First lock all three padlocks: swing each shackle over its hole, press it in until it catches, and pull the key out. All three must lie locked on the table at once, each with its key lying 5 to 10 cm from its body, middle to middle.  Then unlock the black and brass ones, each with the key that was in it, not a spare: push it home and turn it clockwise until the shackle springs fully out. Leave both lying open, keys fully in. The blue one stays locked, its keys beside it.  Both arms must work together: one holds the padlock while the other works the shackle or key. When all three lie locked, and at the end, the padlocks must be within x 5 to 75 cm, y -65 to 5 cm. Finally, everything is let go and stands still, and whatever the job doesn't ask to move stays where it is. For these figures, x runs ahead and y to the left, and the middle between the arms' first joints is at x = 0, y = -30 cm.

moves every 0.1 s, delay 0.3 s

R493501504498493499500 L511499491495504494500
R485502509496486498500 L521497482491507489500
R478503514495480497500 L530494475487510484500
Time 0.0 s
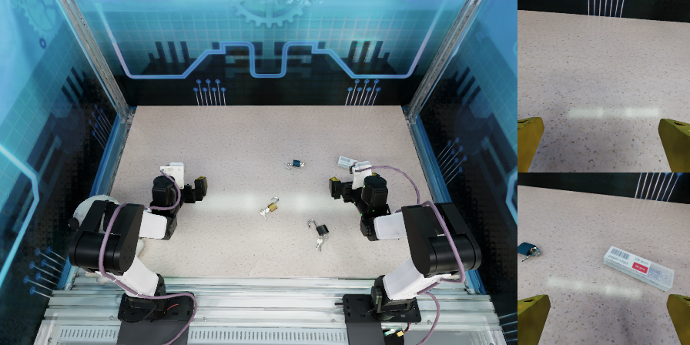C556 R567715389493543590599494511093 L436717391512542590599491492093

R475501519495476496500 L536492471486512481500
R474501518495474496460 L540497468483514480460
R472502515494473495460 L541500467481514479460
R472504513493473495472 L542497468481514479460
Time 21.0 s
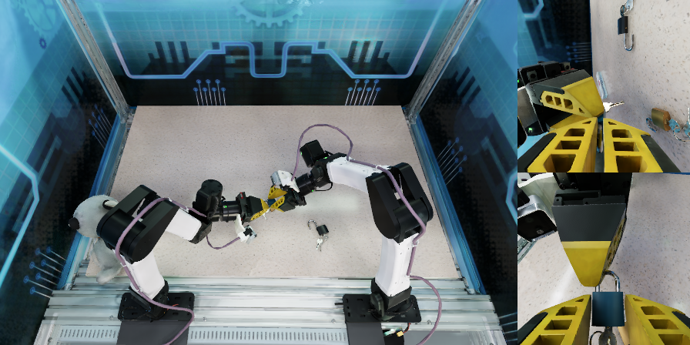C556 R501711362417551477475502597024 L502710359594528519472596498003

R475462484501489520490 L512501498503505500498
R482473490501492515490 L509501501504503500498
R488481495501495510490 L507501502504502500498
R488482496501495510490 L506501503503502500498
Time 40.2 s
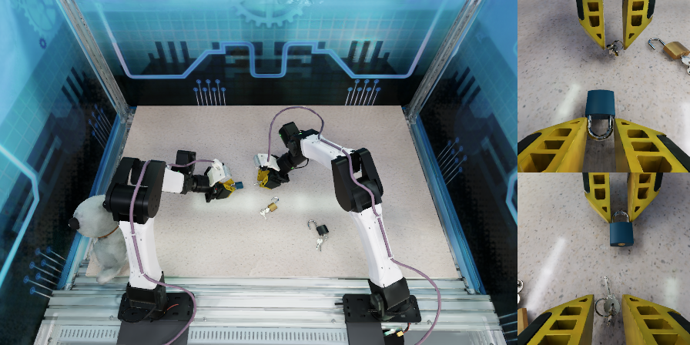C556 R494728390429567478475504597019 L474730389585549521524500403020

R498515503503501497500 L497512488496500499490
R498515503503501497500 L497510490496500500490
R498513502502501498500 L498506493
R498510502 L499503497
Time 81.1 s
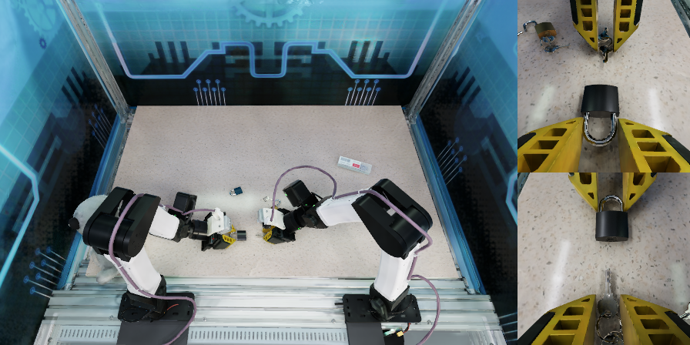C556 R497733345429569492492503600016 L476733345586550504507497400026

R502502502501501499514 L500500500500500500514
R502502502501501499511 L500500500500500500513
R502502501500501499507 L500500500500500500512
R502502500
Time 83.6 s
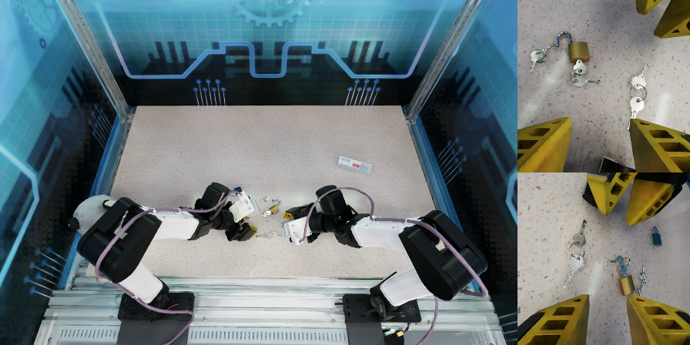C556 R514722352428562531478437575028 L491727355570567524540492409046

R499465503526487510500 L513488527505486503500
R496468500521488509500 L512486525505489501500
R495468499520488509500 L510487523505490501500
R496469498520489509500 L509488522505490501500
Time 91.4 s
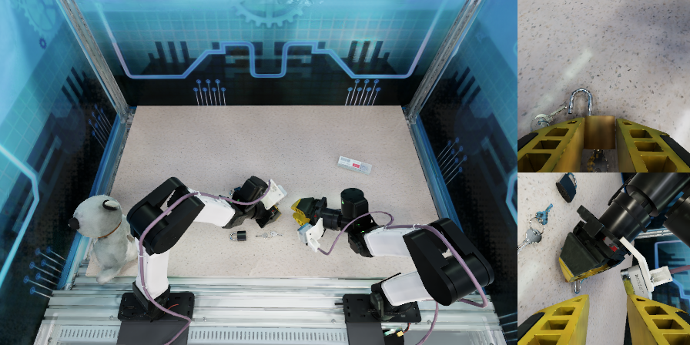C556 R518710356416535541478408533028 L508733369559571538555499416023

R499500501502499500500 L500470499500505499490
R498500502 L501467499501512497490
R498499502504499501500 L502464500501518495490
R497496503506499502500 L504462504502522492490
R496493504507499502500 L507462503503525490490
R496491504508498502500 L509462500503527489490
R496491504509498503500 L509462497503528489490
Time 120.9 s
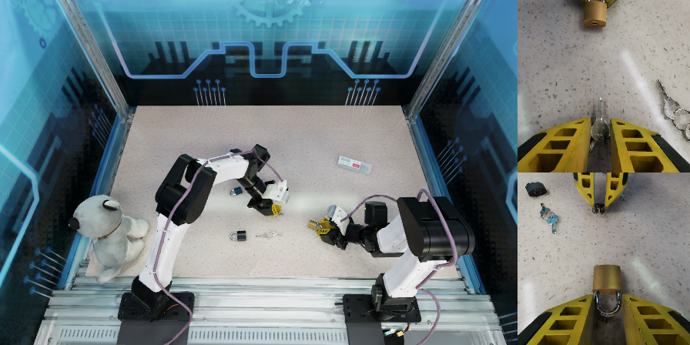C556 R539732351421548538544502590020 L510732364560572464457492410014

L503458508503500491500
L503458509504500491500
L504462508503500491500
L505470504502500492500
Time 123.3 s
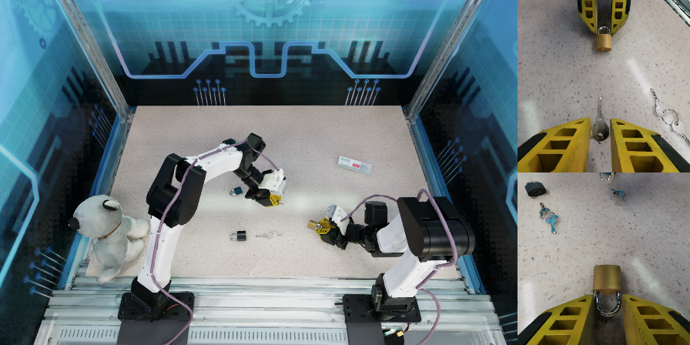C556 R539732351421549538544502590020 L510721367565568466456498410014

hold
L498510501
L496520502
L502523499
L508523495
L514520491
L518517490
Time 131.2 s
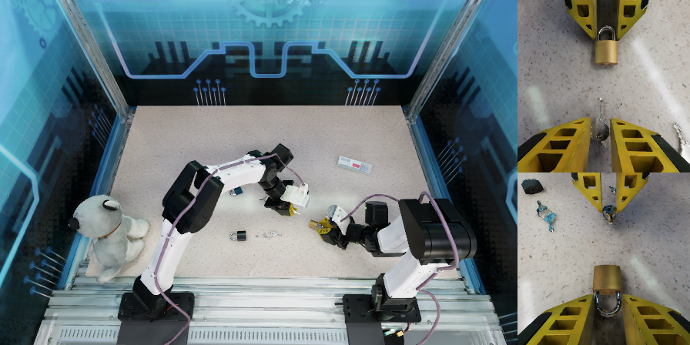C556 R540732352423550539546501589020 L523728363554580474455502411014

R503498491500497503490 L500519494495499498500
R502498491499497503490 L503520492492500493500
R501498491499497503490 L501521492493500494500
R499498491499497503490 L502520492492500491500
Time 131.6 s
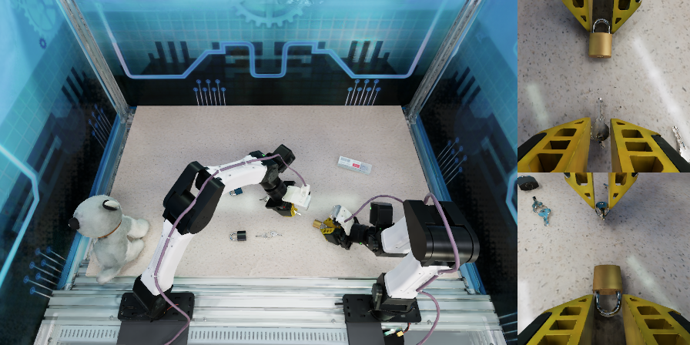C556 R543732352424550541547499588020 L523728362554581475456501410014

R498499491498497503490 L502520495491500489500
R498499492498497503490 L499520497492500492500
R498499492498497503490 L498518499494499495500
R498499492498498503490 L496520498495499499500
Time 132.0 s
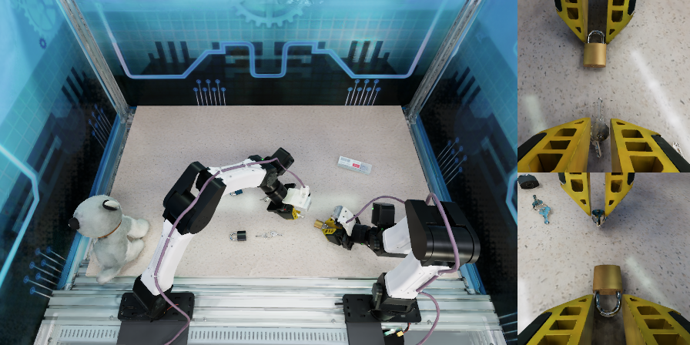C556 R544732352424550541547498588020 L526729359561574470455501411014

R497499493498498503490 L495523496495499502500
R497499495498498502490 L493523496495499503500
R498499496 L493523497496499503500
R499499498 L493522497496499504500
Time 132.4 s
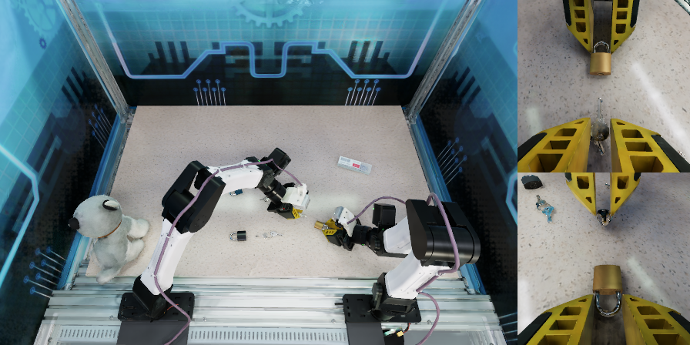C556 R544732351423549540546499589020 L527728360566568469455502410014

L494517498497500503500
L496509499
L496509499
R500499502 L497508499
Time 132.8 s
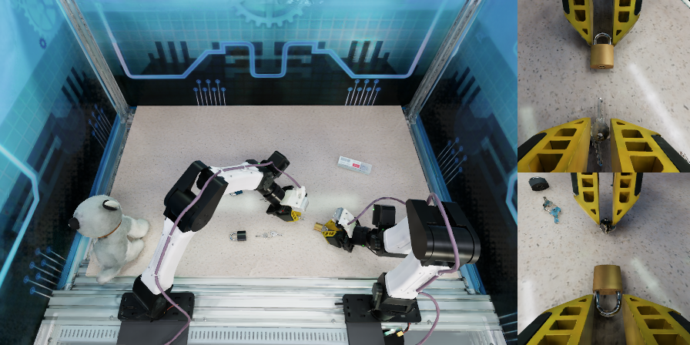C556 R543732349421548538544501590020 L526731359566567467456499410014

R500499502 L497508499
R500499502 L497508499
R500499502 L497507499500500503500
R500499502 L497507499500500503500
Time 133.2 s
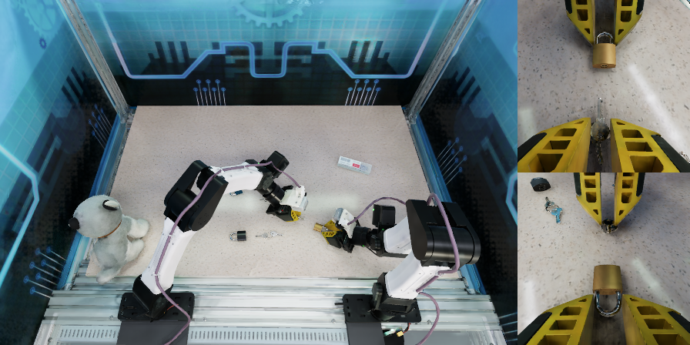C556 R543732349421548538544502590020 L526731359567566466456499410014

R500499502 L497507499500500503500
R500499502 L498506500
R500499502 L498506500
R500499502 L498506500
L498506500
L498506500
R501499502 L498506500
L498506500
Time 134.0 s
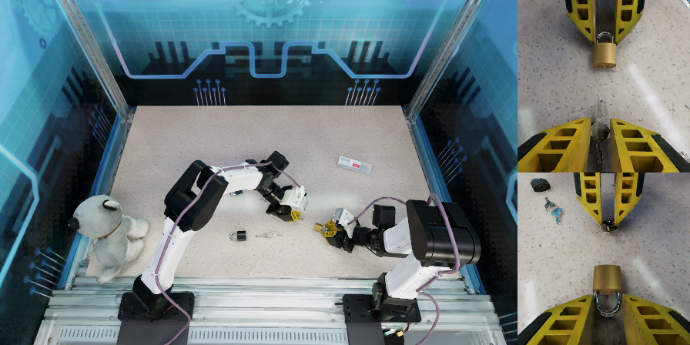C556 R543732349421548538544502590020 L526731359567566466456499410014

L498506500
L498506500
L498504500
L498501500
R500500501501500500514 L498501500501500503514
R500500501501500500513 L498501500501500503512
R500500501501500500512 L498500500501500502507
L499494500
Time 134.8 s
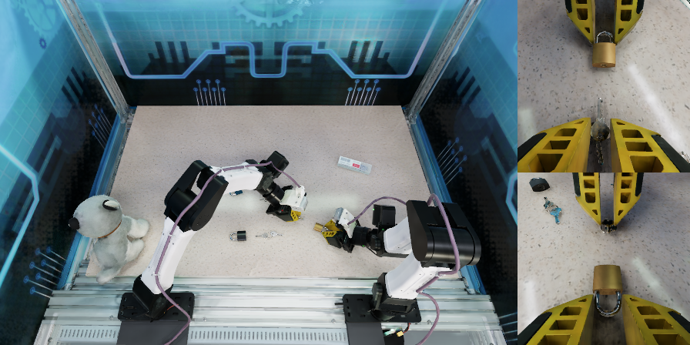C556 R543732349421549538544502590020 L526732359567566466456498410017

L500494500
L500494500
R501478500502499503513 L491477504500500499509
R502456498503499506513 L483459508499501498509
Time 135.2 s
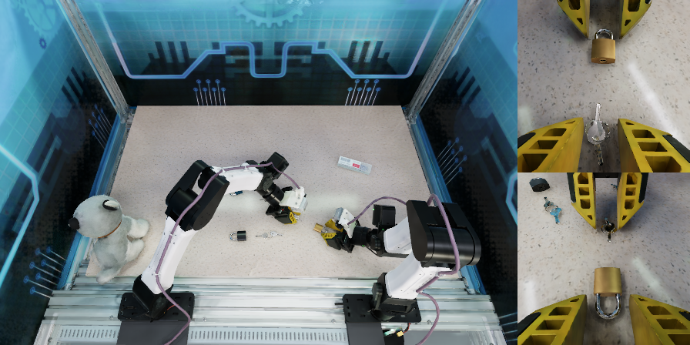C556 R543732349421549538544502590032 L526733359566567466456498410026

R502459498502499506508 L485460509499500497505
R499475495499497506500 L491462511501500496500
R496499488492497505500 L501464507503500494500
R496504487492497504500 L507467504504501493500
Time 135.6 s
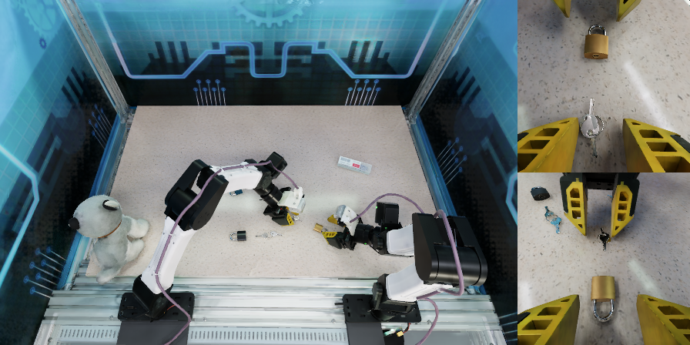C556 R544724351422546542546497589044 L522733359564568464456494411035

R497500492495497504500 L508467504505501492500
R497499493497497504500 L509467504505501492500
R498498496498498503500 L509471504504501493500
R499497499 L507481502502501494500
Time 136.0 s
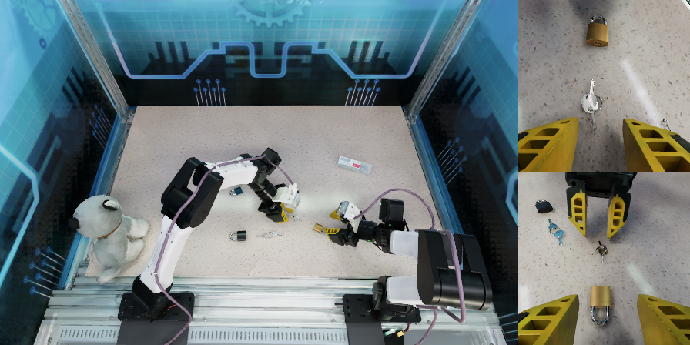C556 R544721350421545541545498589045 L519731360563569463457491410035

R500497501 L505492500500501496500
R500498502 L502500498
R500499502 L501501499
L500502500
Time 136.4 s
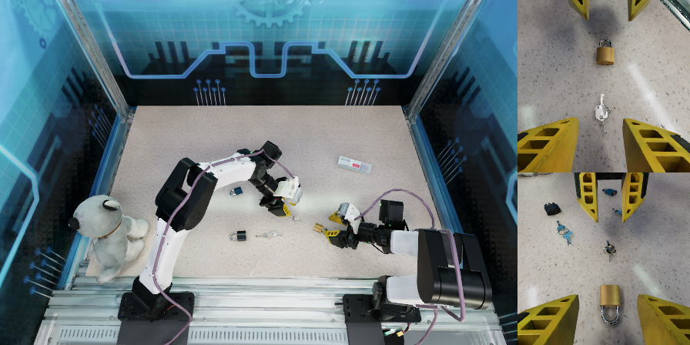C556 R544721348419544538543503590045 L521723362566567466456498410035

L500502500
L500503500
L500503500
L500503500
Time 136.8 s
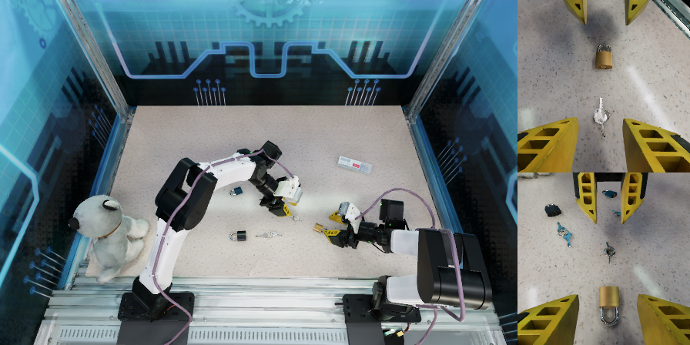C556 R544721348418544538543503590045 L522723362567565465456498410035

L500503500
L500503500
L500503500
L499503500
L499503500
L499503500
L499503499
L499503499
L499503499
L499503499
L499503499
L488504509500499502495
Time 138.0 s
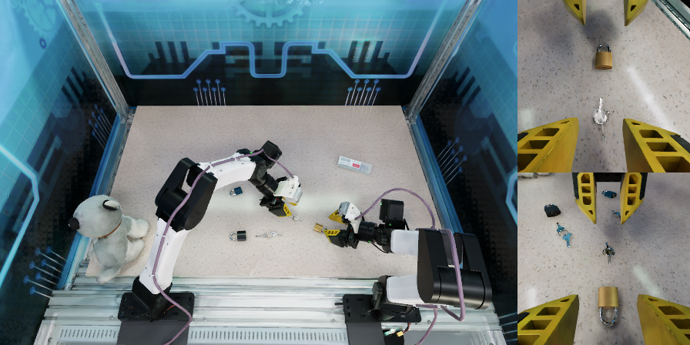C556 R544721349418544538543502590045 L522723362567565465456498410035

L476505519500497502495
L474505522500497502494
L468508527499495503494
L467511526499496503494
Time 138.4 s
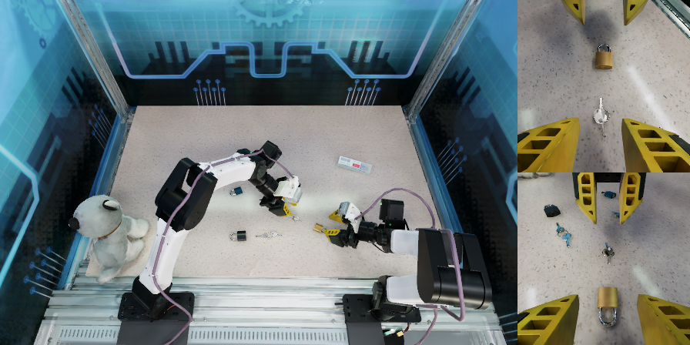C556 R544721349418543538543502590045 L521723362567565466456499410032

L473512521499497503494
L471515522499497503494
L470517524499497503494
L474516522499497503494
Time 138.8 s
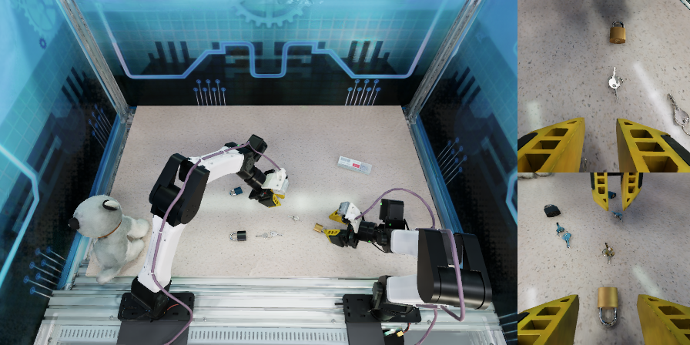C556 R544721349418543538543502590045 L512724371569566470460500408023

L482517514498498503494
L491516505498500503494
L496516501498501503495
L497517501
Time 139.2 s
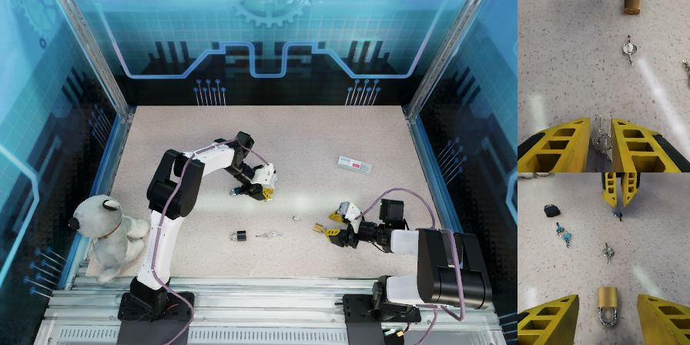C556 R544721349418543538543502590045 L505727377570567473464500407016

L493513503
L490510504
L486507506
L481506507
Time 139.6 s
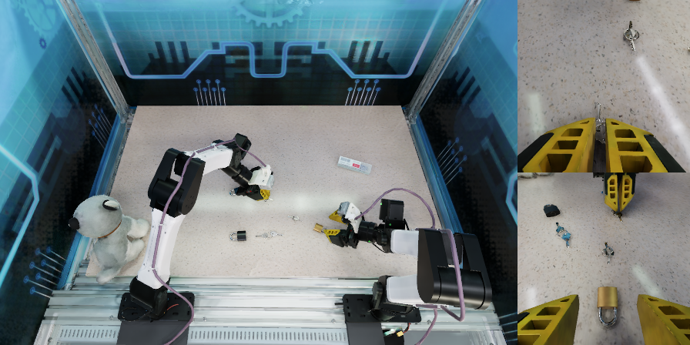C556 R544721349419544538543502590045 L503732378569567472464499407007

L479506507498499502500
L480506505498499503500
L485501502497499503500
L490497499497500503500
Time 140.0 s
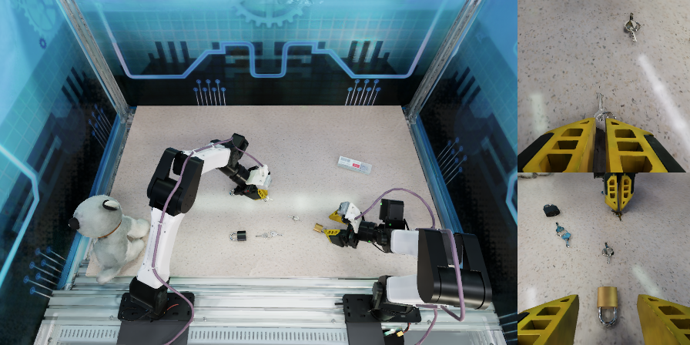C556 R544721349419544538543502590045 L500732380569567473463501407007

L489484499497500503500
L487471502497500502500
L488472504
L490477503
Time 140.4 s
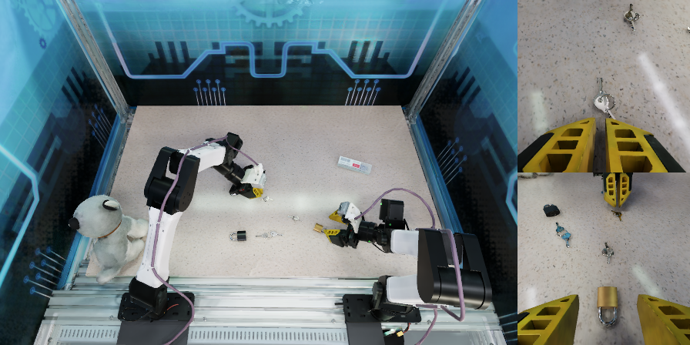C556 R544721349419544538543502590045 L497732381569567473464500407007

L493483499
L495485498
L496485500
L497485501
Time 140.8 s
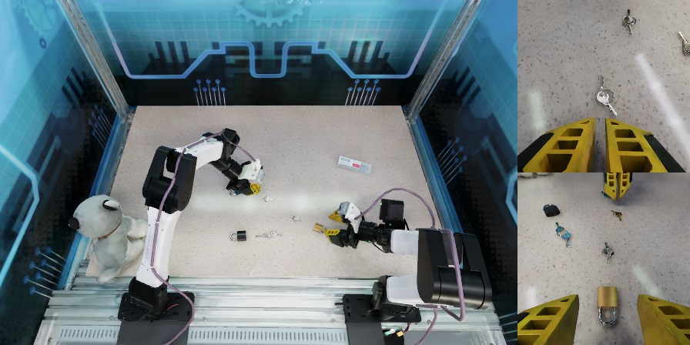C556 R544721349419544538543502590045 L495729382569567472464498407007

L497486502
L498488503
L498492503
L499498501
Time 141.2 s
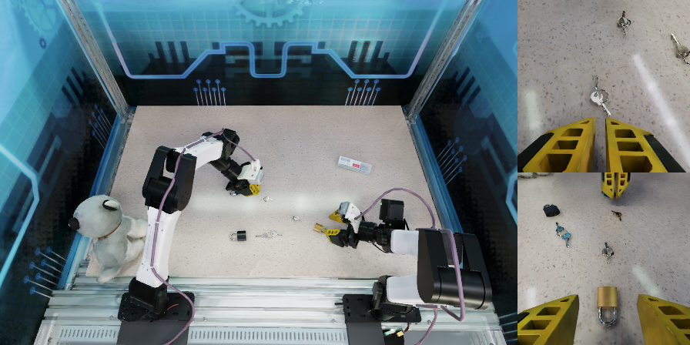C556 R544721349419544538543502590045 L494728381568567470463496407007

hold
L500503500
L500503500
L500503500
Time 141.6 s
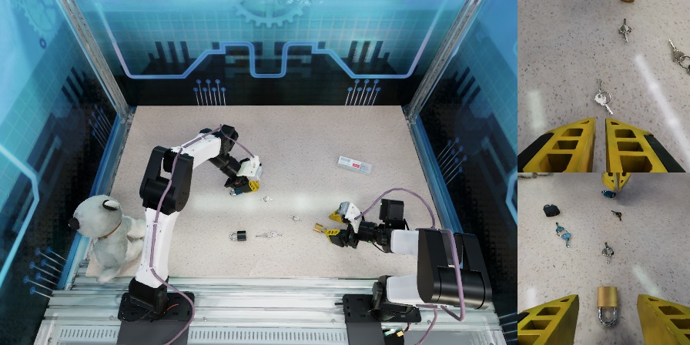C556 R544721349419544538543502590045 L494724382569567472464498407007

L500503500
L500503500
L500503500
L500503500
L500503500
L500502500
L500502500
L500502500
L500502500
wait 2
L510508497500500500495
L517512495500500500495
L517513495
L520516493
L519519492
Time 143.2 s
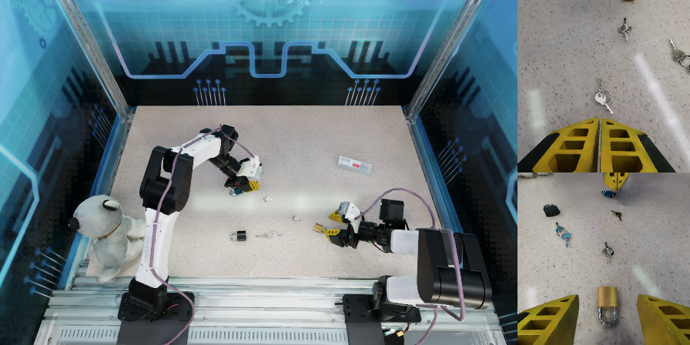C556 R544721349419544538543502590045 L494724382568568472464498407000

L517520493499499501507
L513519494
L508521495
L505522496
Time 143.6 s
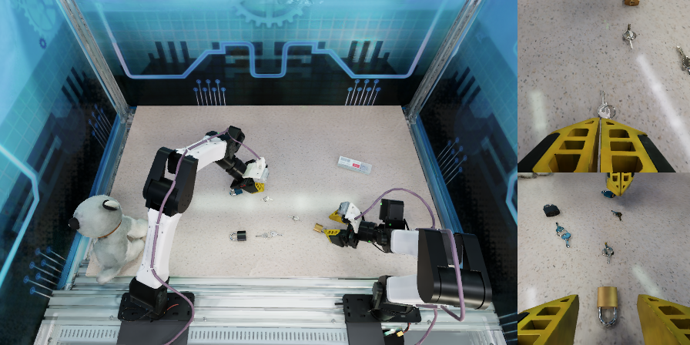C556 R544721349419544538543502590045 L498725381569568473464500407000

L503524496
L503526495
L502528494497500501500
L502527494497500501500
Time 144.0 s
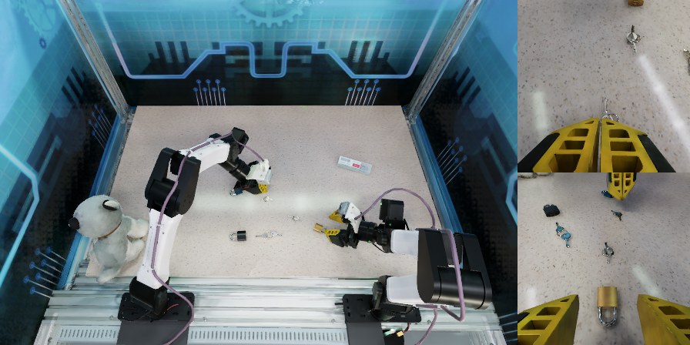C556 R544721349419544538543502590045 L501727381569568474464500407000

L502523494497500501500
L502520494
L502518494
L502518494
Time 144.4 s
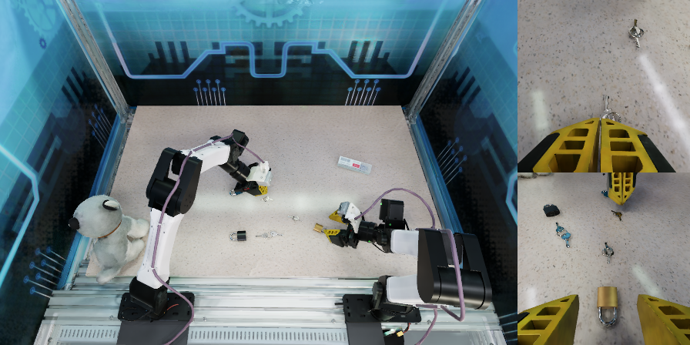C556 R544721349419544538543502590045 L501729381569568474465500406000

L502518493497500501500
L502516493497500501500
L502510495
L502503499
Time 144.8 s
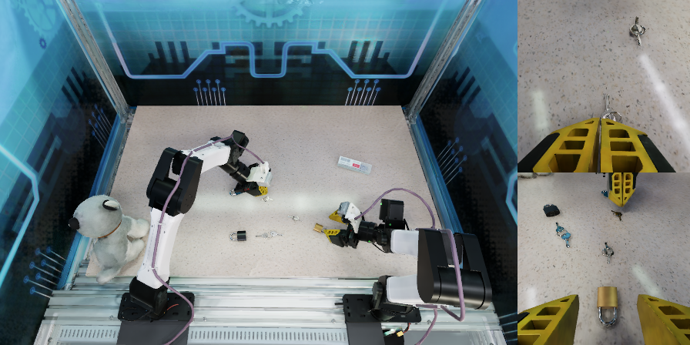C556 R544721349419544538543502590045 L501731381569568474465500406000

L501503499
L500503499
L499503499
L499503499
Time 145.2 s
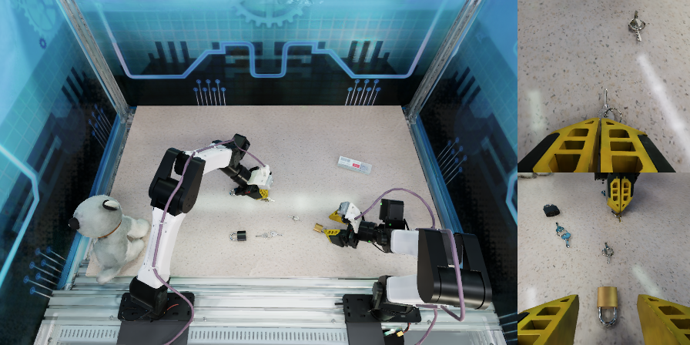C556 R544721349419544538543502590045 L501733380569568473465499406000

L499503499
L499502499
L499503499
L499497499
L499491499
L503491495
L506492492
L507495492
L505499494
L502501496
L499504498
L497504498
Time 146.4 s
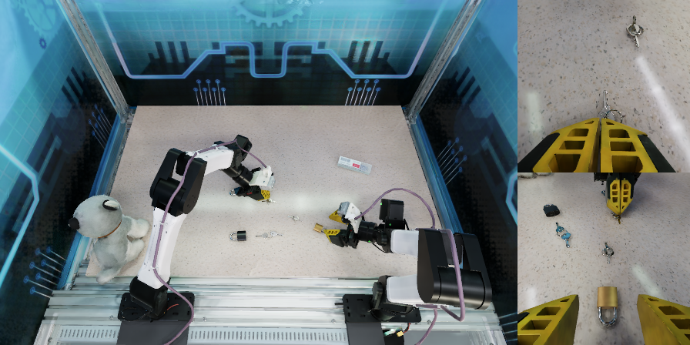C556 R544721349419544538543502590045 L503733378569567472465498407000

L494504499501500503500
L489504500501500503500
L484504502501500504500
L480504503501500504500
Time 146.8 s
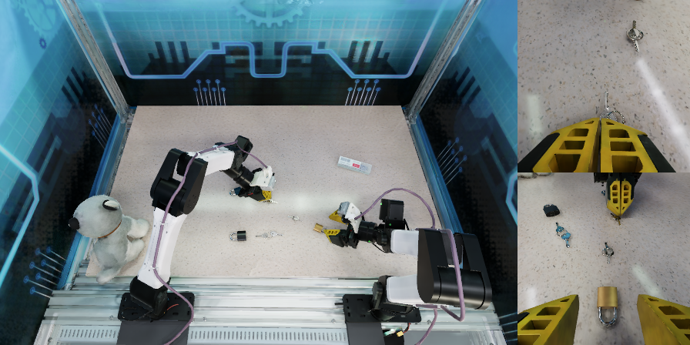C556 R544721349419544538543502590045 L504733378570566472465498407000

L477504503500500504500
L473504504500500504500
L469504505499499504500
L472498504499498505500
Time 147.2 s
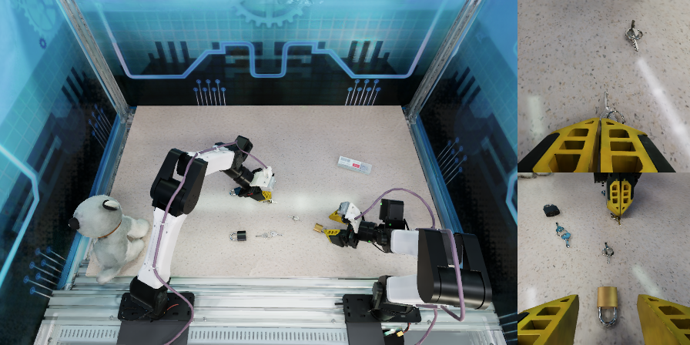C556 R544721349419544538543502590045 L504733378570565472463500407000

L477491501498499505500
L483481499498499505500
L486470498499499505500
L487470500499499504500
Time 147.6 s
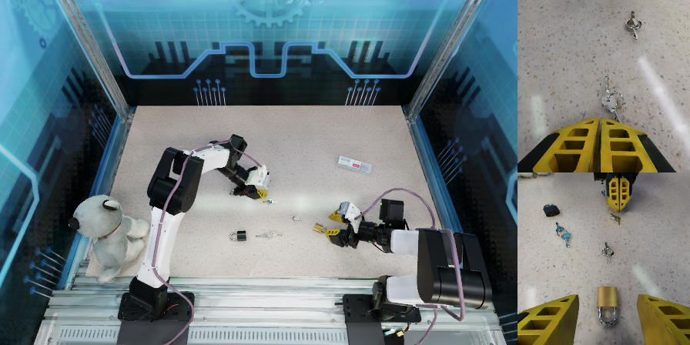C556 R544721349419544538543502590045 L500733380571565473463501407000

L489471502
L491471505
L493471507504499500500
L493471508504499500500
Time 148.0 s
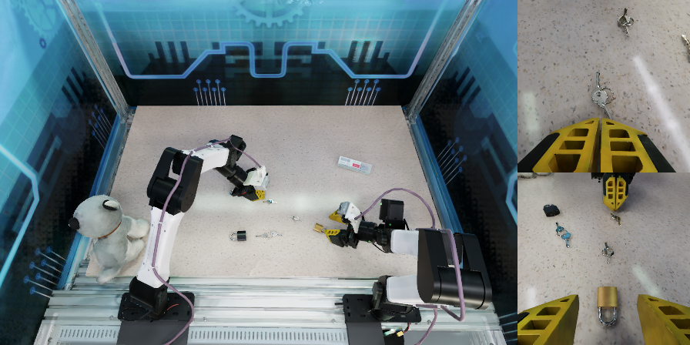C556 R544721349419544538543502590045 L498733378568567470463495407000

L494471508505499499500
L495471508505500499500
L498474508505500497500
L501482506504500498500
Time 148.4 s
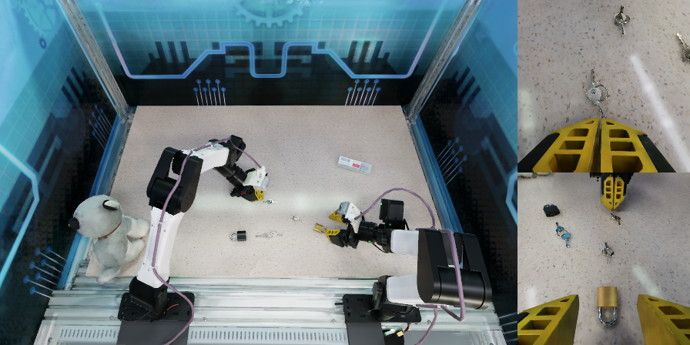C556 R544721349419544538543502590045 L497733377567568469464493407000

L502494501
L501502498
L501504498
L501504498
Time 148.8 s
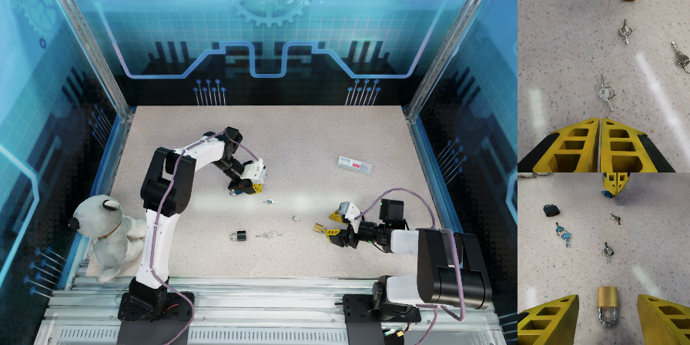C556 R544721349419544538543502590045 L496725380568569473464499407000

L501504498
L501504498
L501504498
L501504498
L501504498
L501504498
L501504499
L500503499
L500503499
L500503500
L501502500
L501501502
L501501501
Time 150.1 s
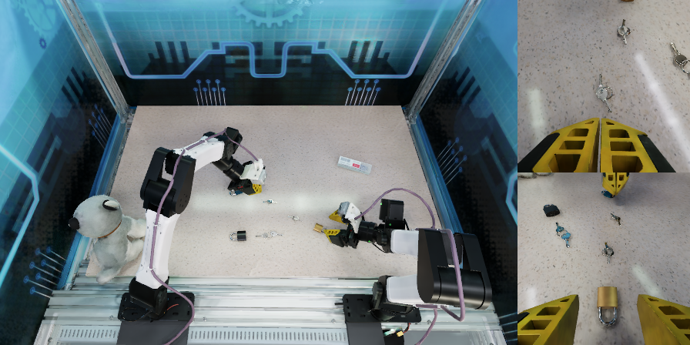C556 R544721349419544538543502590045 L496726380567569473464498407000

hold
hold
hold
hold
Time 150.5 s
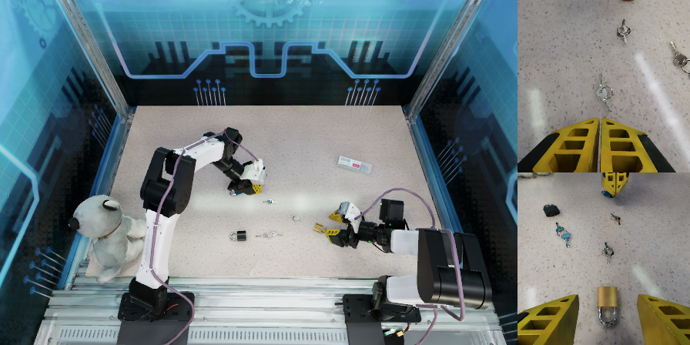C556 R544721349419544538543502590045 L496726380568569473464498407000

hold
L510505496499497498535
L518508492498494498535
L517507492499494498520
L522500495501494497500
L523492500504493495500
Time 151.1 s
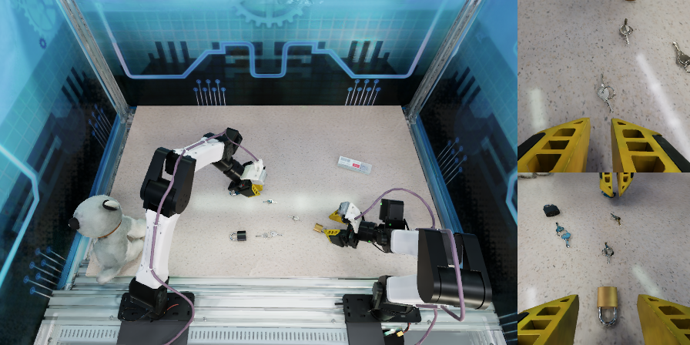C556 R544721349419544538543502590045 L496727379568568473466497406025

L522490502505493495500
L519488503505494496500
L515490504505496497500
L510494505505497498500
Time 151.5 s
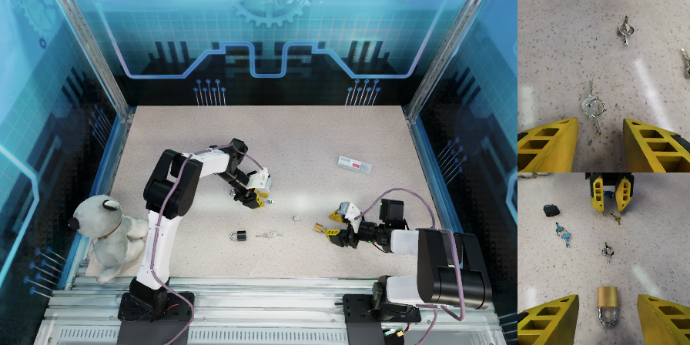C556 R544721349419544538543502590045 L501733375570567474472493404035

L505494504504498499500
L503497504504499500500
L502500503504499501500
L502500502504500501500
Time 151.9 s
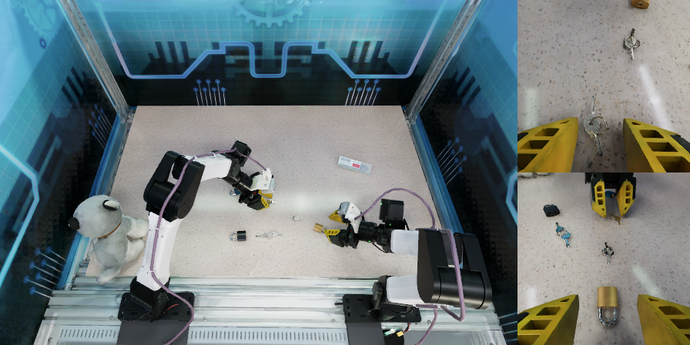C556 R544721349419544538543502590045 L504733375573565477475494403035

L501501502504500502500
L501503501503500502500
L501503501503500502500
L501503501503500503500
